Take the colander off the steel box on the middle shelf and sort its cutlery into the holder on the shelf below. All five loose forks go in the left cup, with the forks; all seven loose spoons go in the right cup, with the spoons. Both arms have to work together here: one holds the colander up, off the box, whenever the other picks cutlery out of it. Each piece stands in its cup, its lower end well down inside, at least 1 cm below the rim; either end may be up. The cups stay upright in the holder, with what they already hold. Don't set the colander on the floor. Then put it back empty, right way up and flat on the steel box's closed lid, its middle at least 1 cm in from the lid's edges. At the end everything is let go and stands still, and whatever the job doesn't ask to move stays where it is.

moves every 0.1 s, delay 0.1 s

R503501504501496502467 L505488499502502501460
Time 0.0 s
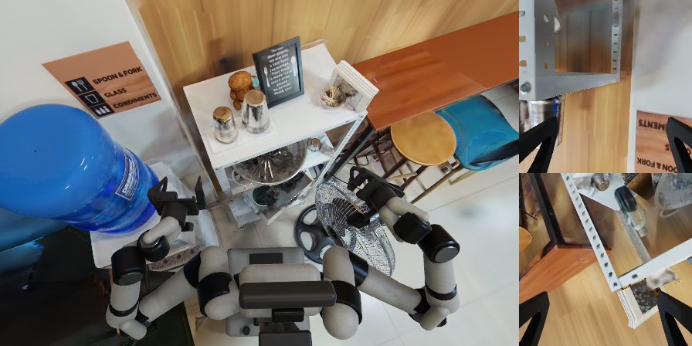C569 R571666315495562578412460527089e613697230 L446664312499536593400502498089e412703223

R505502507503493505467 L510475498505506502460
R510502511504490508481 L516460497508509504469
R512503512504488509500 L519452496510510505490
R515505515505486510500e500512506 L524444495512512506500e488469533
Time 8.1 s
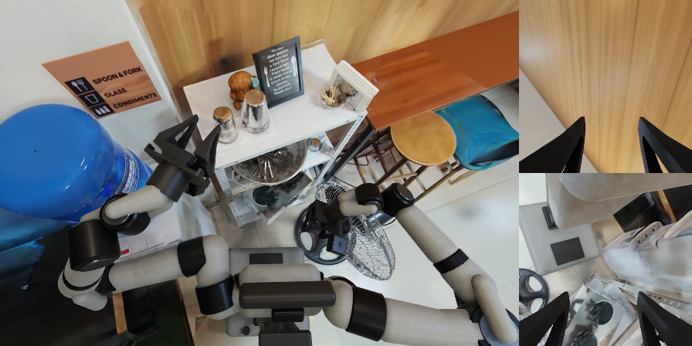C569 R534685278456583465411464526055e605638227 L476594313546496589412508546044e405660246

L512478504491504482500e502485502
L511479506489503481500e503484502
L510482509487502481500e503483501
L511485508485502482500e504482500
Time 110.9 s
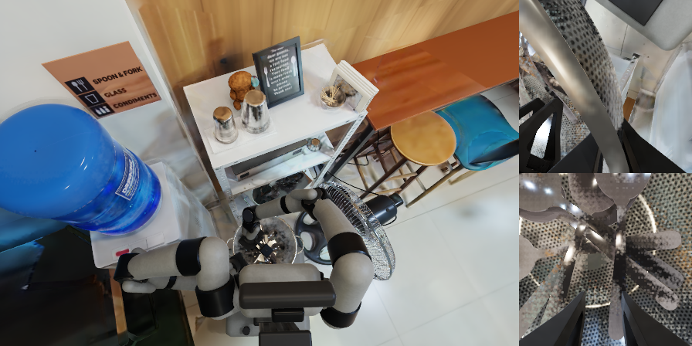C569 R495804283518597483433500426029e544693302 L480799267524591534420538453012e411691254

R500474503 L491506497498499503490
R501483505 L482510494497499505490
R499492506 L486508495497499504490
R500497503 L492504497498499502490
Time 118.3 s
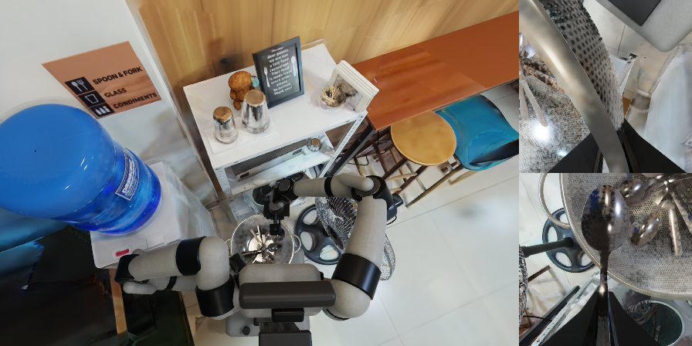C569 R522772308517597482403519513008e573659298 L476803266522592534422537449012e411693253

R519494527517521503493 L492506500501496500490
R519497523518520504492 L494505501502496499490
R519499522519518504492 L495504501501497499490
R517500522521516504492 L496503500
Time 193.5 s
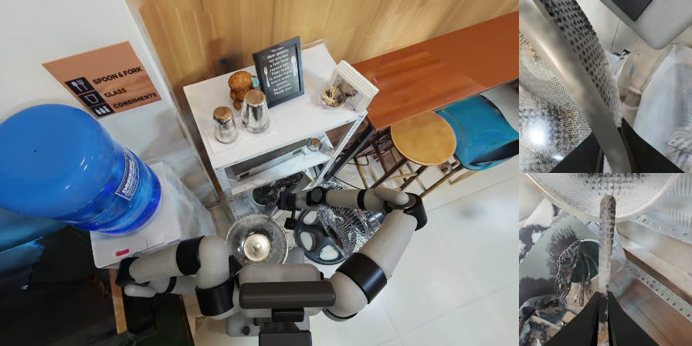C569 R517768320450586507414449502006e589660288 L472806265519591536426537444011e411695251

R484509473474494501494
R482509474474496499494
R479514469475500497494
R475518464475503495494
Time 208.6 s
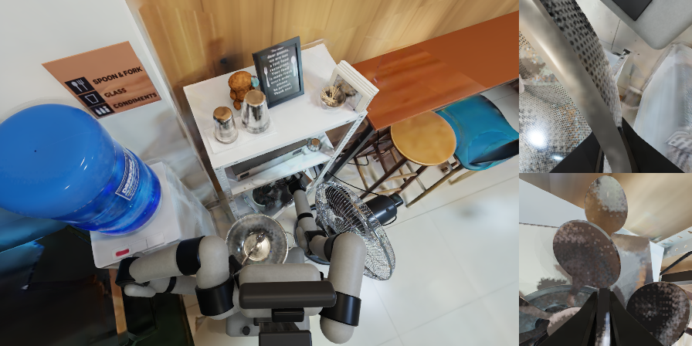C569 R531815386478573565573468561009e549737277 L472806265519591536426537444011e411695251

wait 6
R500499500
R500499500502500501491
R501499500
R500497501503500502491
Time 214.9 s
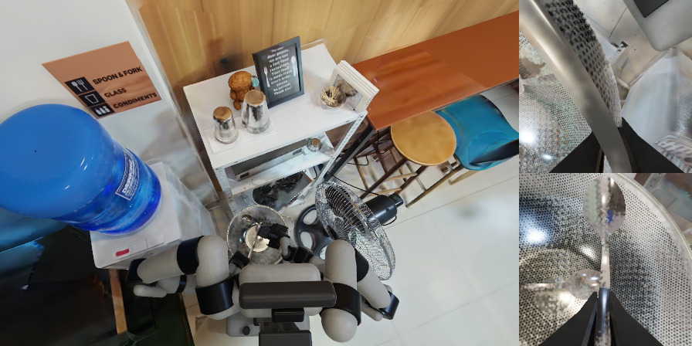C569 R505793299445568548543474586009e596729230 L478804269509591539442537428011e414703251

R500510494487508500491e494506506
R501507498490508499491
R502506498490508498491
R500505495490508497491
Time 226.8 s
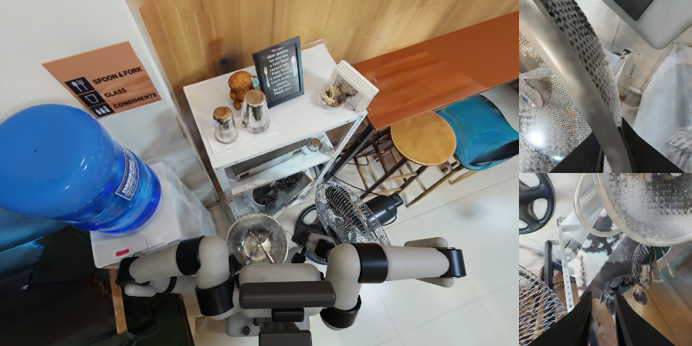C569 R540771292484591538407473526018e612667258 L472806266519591536426537444011e411695251

R502501498499498498500e499497501
R500502497
R500502497
R499501498
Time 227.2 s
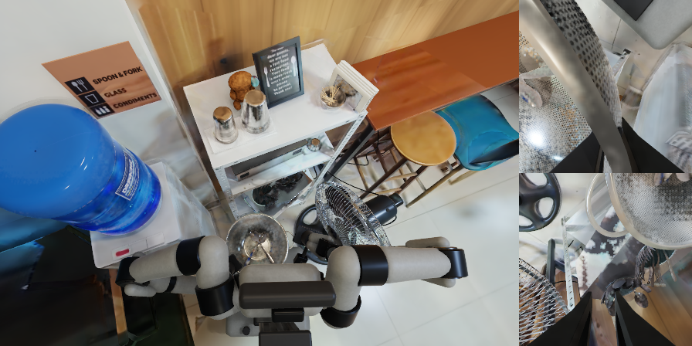C569 R540771292485591538407474525018e611665258 L472806266519591536426537444011e411695251

R499502498
R500502498
R501501498
hold
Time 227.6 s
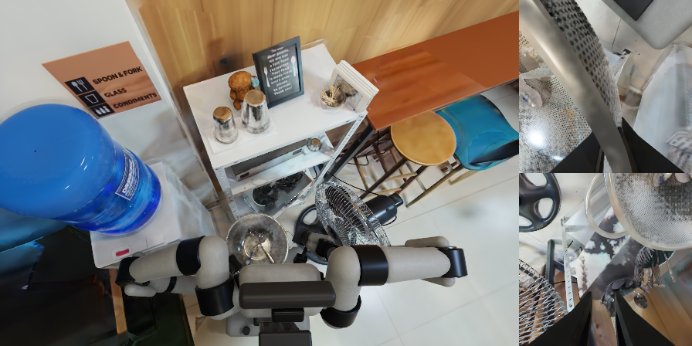C569 R540771292485591537407474525018e611666258 L472806266519591536426537444011e411695251

hold
hold
R494503501497497499538
R489505501494495499538
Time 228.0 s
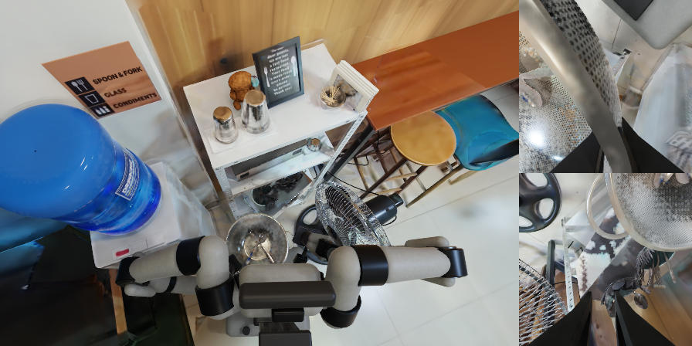C569 R540771291485592536406475525025e611666259 L472806266519591536426537444011e411695251

R482506504492491499524
R479506505491489498505
R475508504490487497500
R472509503489485497500
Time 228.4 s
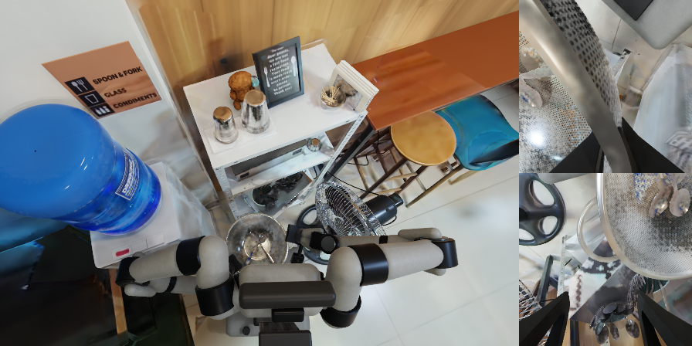C569 R534775291485597521403482516055e609670266 L472806266519591536426537444011e411695251

R469510501488482496500
R467510499487481496500e475519541
R466510497486481496500e470521541
R467509499487481495500
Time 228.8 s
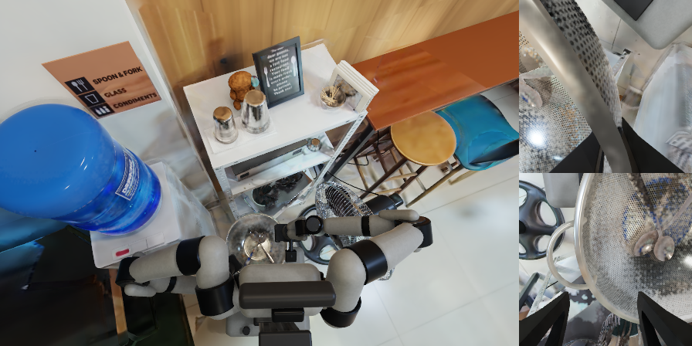C569 R523780289490599498401490494055e601677280 L472806266519591536426537444011e411695251

R467508497487481494500
R467509492486480494500
R467509491487482495500
R469509491488484495500
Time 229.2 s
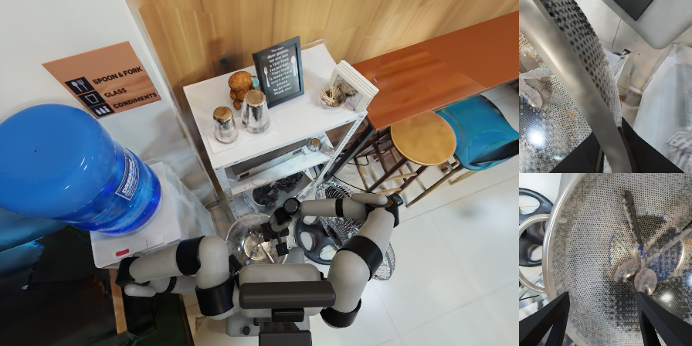C569 R513783288505598479405498468055e585686293 L472806266519591536426537444011e411695251

R473507491489487495500
R475506492490488495500
R479504493492491497500
R482503494494493498500
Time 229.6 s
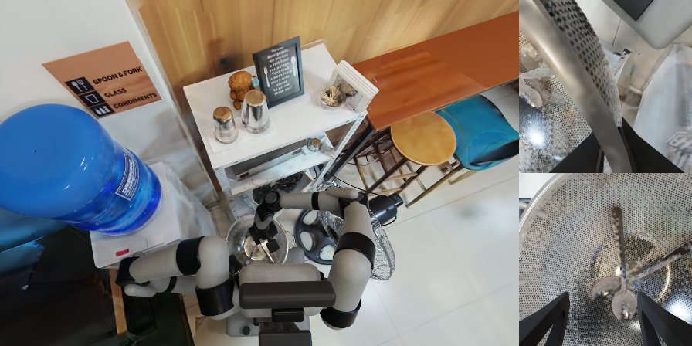C569 R505787285519592467413501451055e570694300 L472806266519591536426537444011e411695251

R489502496496496499500
R493501498
R496499499
R497499499
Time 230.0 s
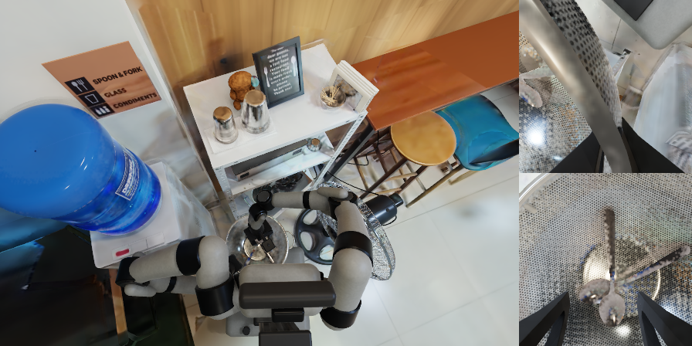C569 R503787284523591464415501447055e564696301 L472806266519591536426537444011e411695251

R497500499
R498500499
hold
hold
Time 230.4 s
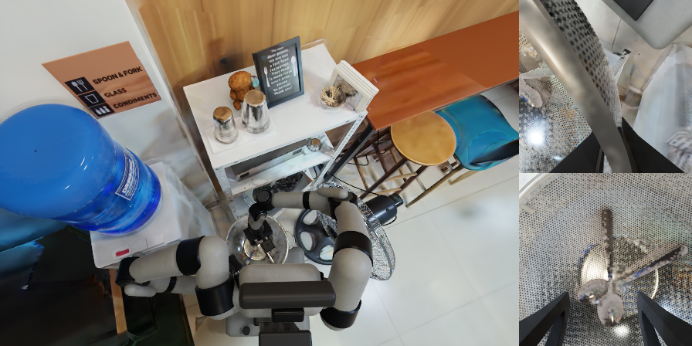C569 R502787284523590464415500447055e564697301 L472806266519591536426537444011e411695251

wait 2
R499513497499499499461
R500526494498498498461
R500535491497497498475
R499537491497497499495
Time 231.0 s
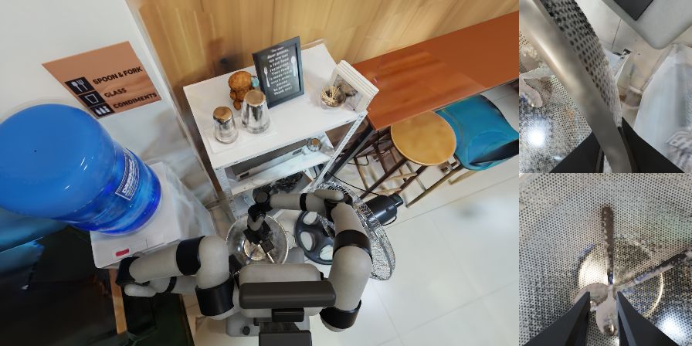C569 R502794283525589463416501446017e561701300 L472806266519591536426537444011e411695251

R497531493
R496523495
R496511498
R498504499
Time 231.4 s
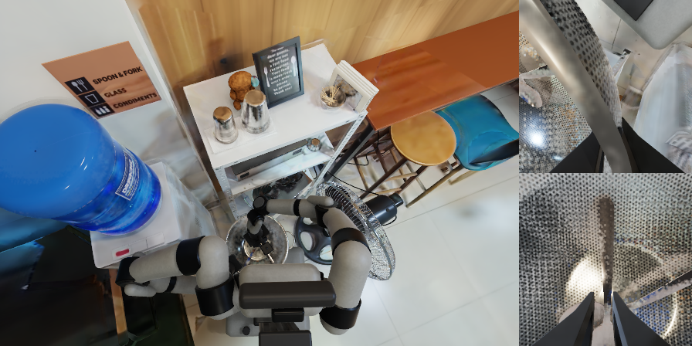C569 R502805281527588461417501444014e556709297 L472806266519591536426537444011e411695251

hold
hold
hold
hold
hold
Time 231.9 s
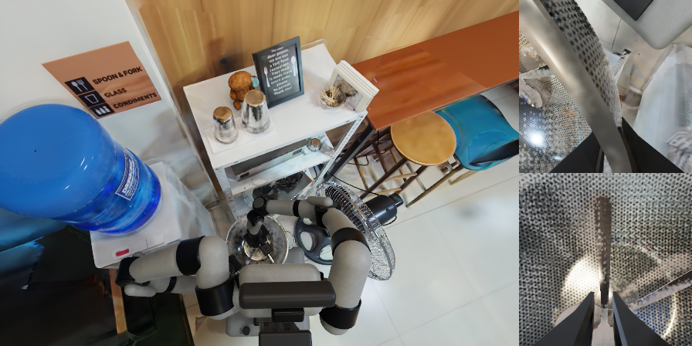C569 R502805281527588461417501444014e555709297 L472806266519591536426537444011e411695251

hold
R500503501
R501506501
R500507500
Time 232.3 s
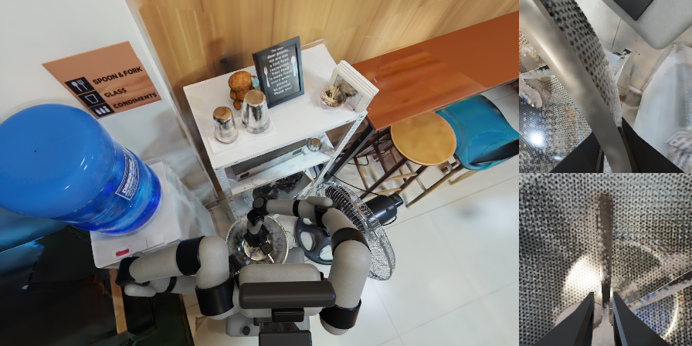C569 R502806281527588462417501444014e555710297 L472806266519591536426537444011e411695251

R499508499
R498507499
R499506498
R499503498
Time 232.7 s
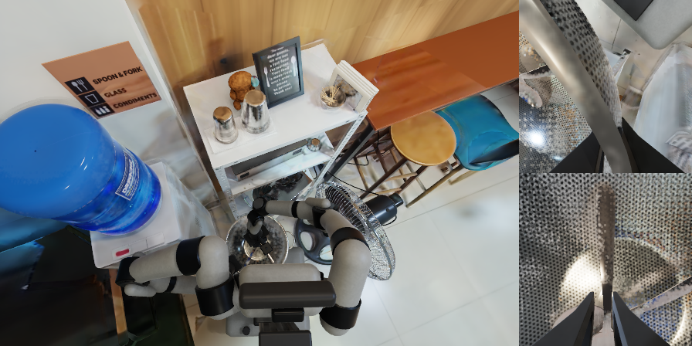C569 R502809282527588462417501444015e553711296 L472806266519591536426537444011e411695251

R499502499
R499501500499500500485
R500501500499500500485
R499500499500500500493
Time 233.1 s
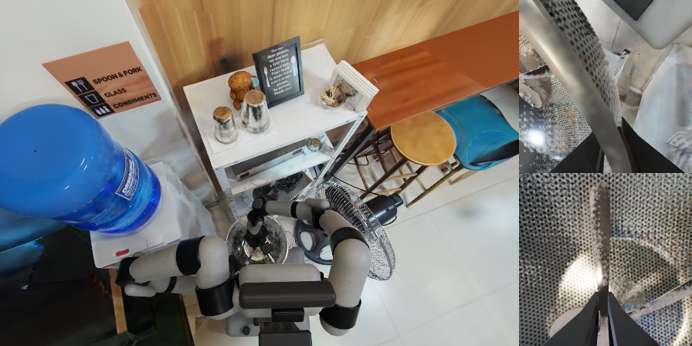C569 R502810281527588461417500444007e553712295 L472806266519591536426537444011e411695251

R500500499500500500493
R500500499500500500493
R500496499
R500491499
R500486500
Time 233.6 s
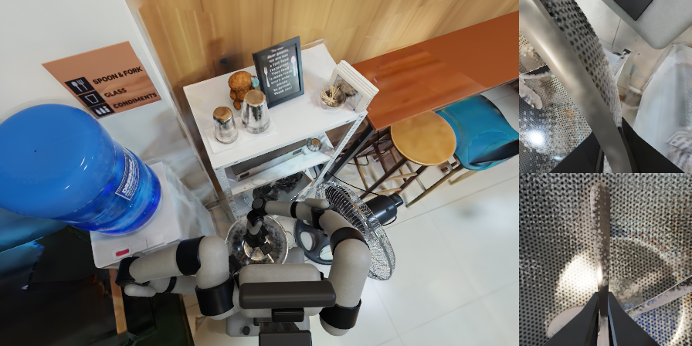C569 R501809281526588460417499444007e553712296 L472806266519591536426537444011e411695251

R505484503
R507491503
R506497502
R505500501
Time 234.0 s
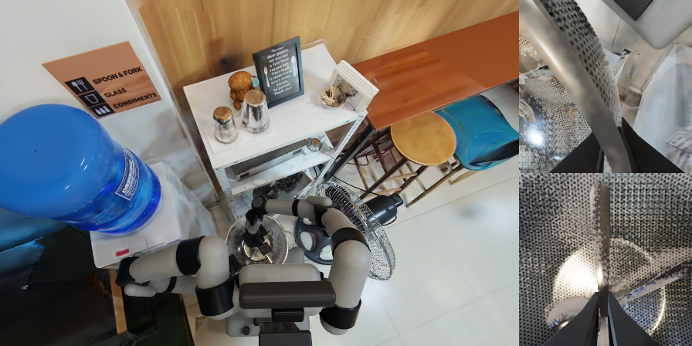C569 R500804281525588460417498444007e555710297 L472806266519591536426537444011e411695251

R505500501
R505500501
R505500501
R503500501
hold
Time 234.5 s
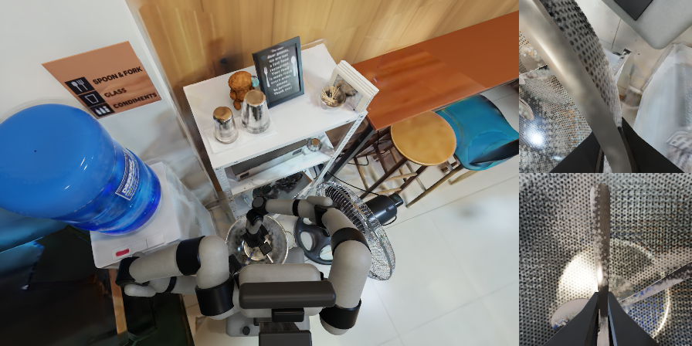C569 R501805281526588460417499444007e555709297 L472806266519591536426537444011e411695251

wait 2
R500488501500501499493
R500476502501503497493
R500467508502508494493
R503464511503512491493
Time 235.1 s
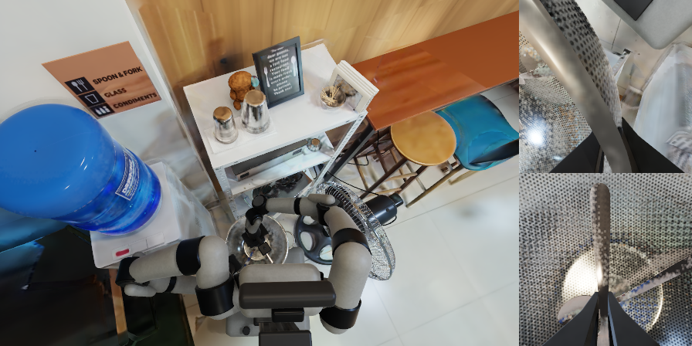C569 R500798281527587460415502447007e557705298 L472806266519591536426537444011e411695251

R505465514504515488493
R505466515505517487493e504462511
R506467518506519486493e501458510
R505466522507521486493
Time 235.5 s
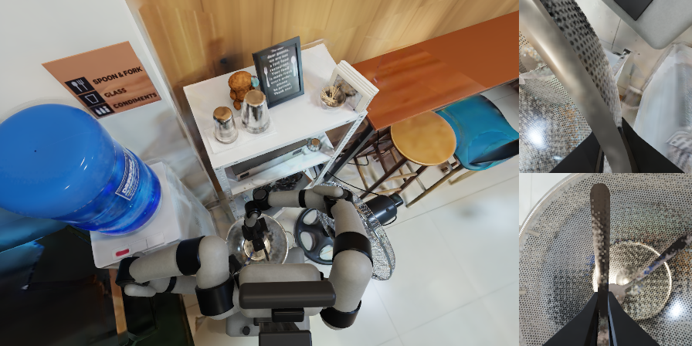C569 R502784285533584457407520469007e561693302 L472806266519591536426537444011e411695251

R506468522508522487493
R508470523509522488493
R510472526511522490493e503457500
R512473528512523491493e502455498
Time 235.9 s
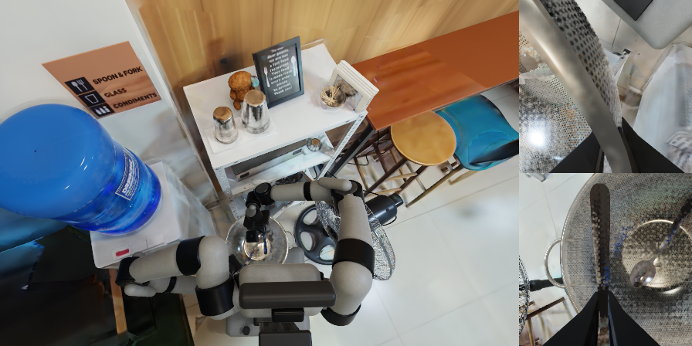C569 R505771293535583456408540502007e563679304 L472806266519591536426537444011e411695251

R516477532516522494493
R519481532517521496493
R525486533519519499493
R526489535522517501493
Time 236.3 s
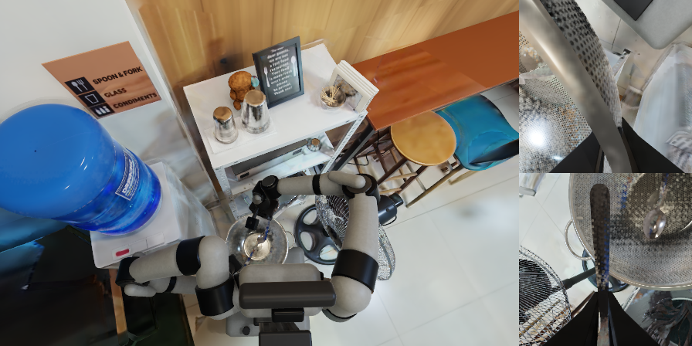C569 R511763305529589465418542539007e568664301 L472806266519591536426537444011e411695251

R529494536524514503493
R529497538526512504493
R530500536526510504493
R528502534527508504493
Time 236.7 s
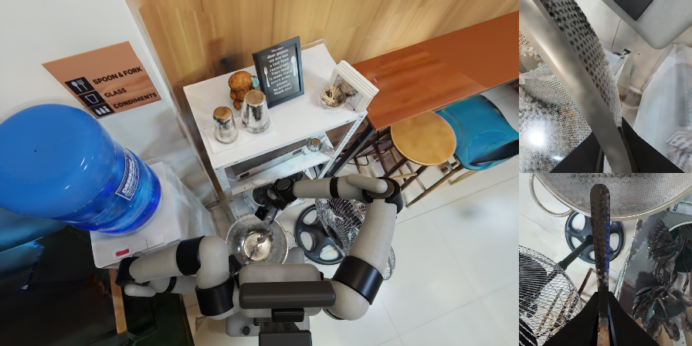C569 R522761319520598491428521566007e576656296 L472806266519591536426537444011e411695251

R526505532527506504493
R525507531527504503493
R522510529527504502493
R519514524527503501493
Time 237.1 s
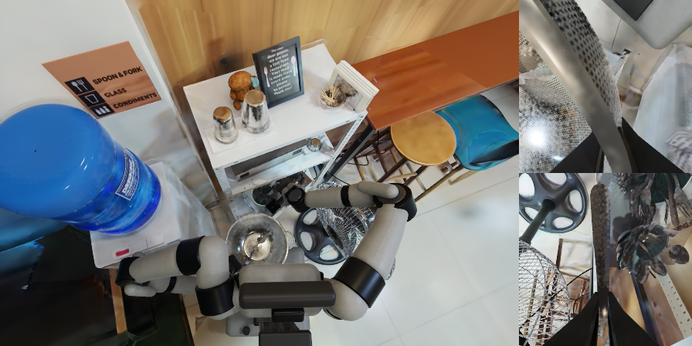C569 R533762333516595528434489574007e582656292 L472806266519591536426537444011e411695251

R515519519526502499493
R513520519526502498493
R507522520526500497493
R505524518525499495493
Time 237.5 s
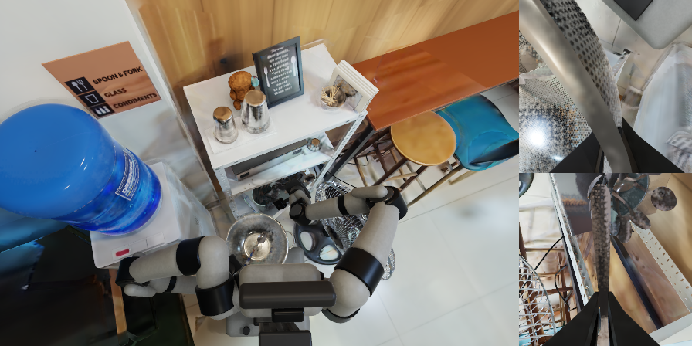C569 R542768343520576562438461568007e582670295 L472806266519591536426537444011e411695251

R501526519524497492493
R496525520524494491493
R488523525520489489493
R483522527515485486493
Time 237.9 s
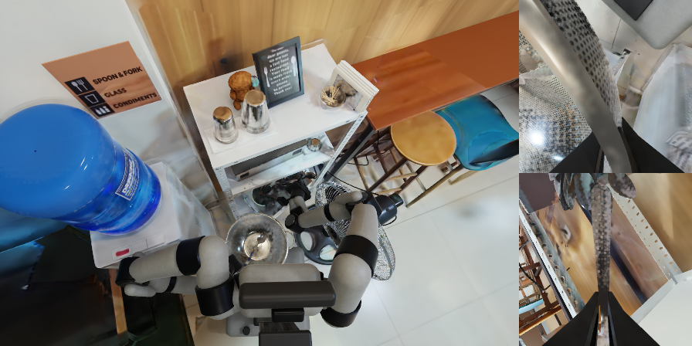C569 R546776353525547585430449549007e575690297 L472806266519591536426537444011e411695251

R475513531508480485493
R469507532501477485493e481500505
R469500531497477485493e490489506
R476496532496478485493
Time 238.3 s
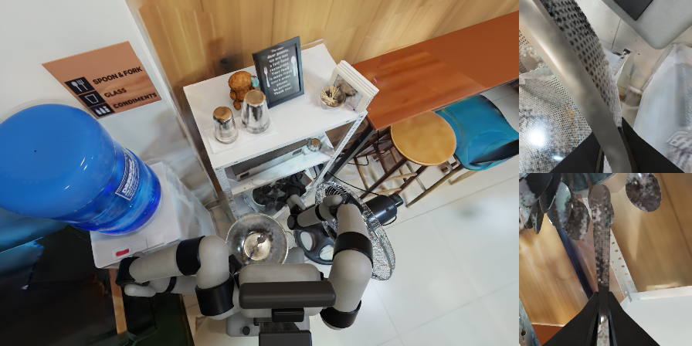C569 R538784363509537592410463523007e565696298 L472806266519591536426537444011e411695251

R477496526496478485493
R477497522496479486493
R477501516497481488493
R478501513500483490493e501500500
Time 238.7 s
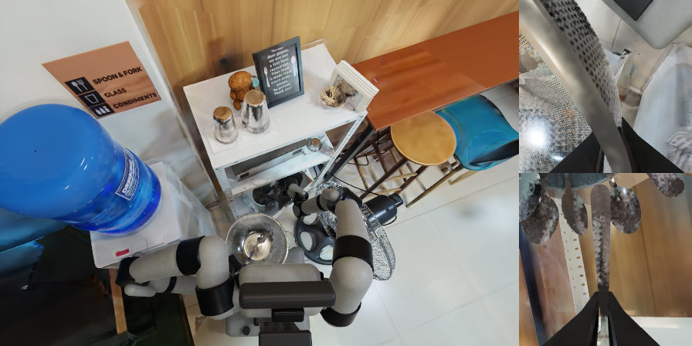C569 R531784372492544589401485499007e563690301 L472806266519591536426537444011e411695251

R481505506501485492493e505508498
R491508503502489493493
R500514497502491494493
R495513494502492496493
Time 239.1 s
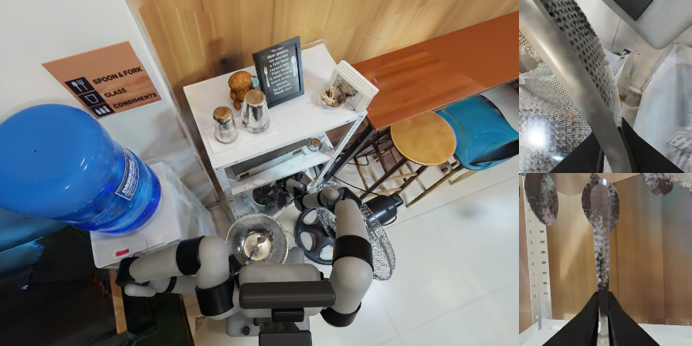C569 R526784376480542588402497480007e562691301 L472806266519591536426537444011e411695251

R491508495501495499493
R490503497501497500493e504507498
R492500499e505504498
R499502499
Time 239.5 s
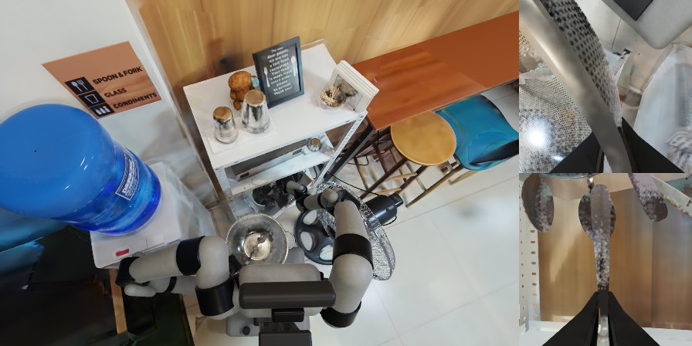C569 R523786375476541588404500473007e562693300 L472806266519591536426537444011e411695251

R502505498
R500504497
R498503497
R499501500
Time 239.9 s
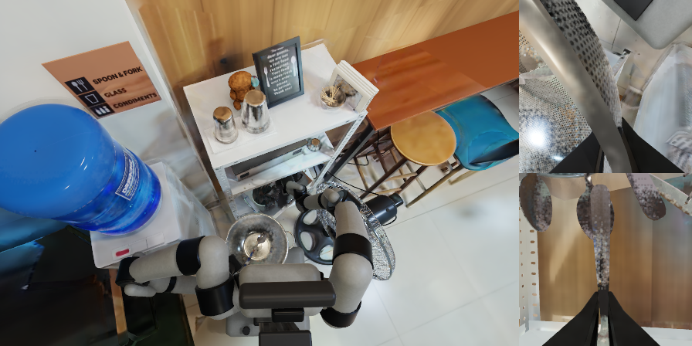C569 R523786374476541588403499474007e563694300 L472806266519591536426537444011e411695251

hold
hold
hold
hold
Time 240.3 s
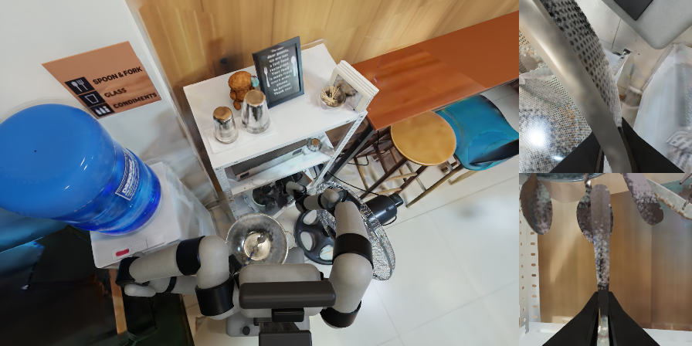C569 R523787374476541588403499474007e563694299 L472806266519591536426537444011e411695251

R500505500
R500511499
R499517498
R494517498e502520493
R492516498e502520493
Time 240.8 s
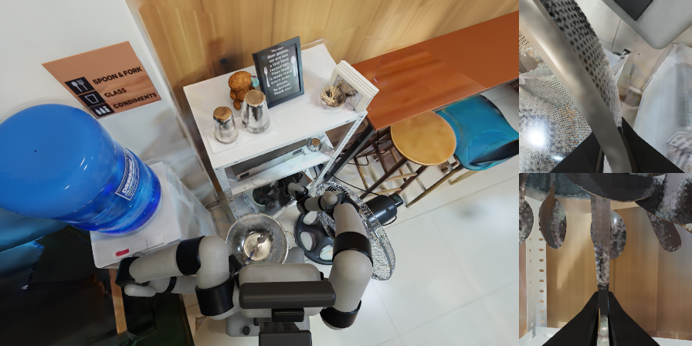C569 R525792374477541588403501474007e563698298 L472806266519591536426537444011e411695251

R501519497
R506518497
R497513497
R491504500
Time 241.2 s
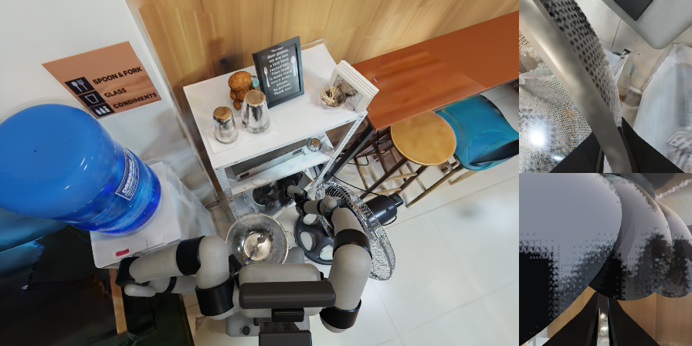C569 R526799373478542588403501475007e563705296 L472806266519591536426537444011e411695251

R493500501
R495499501
R496498502
R496498501
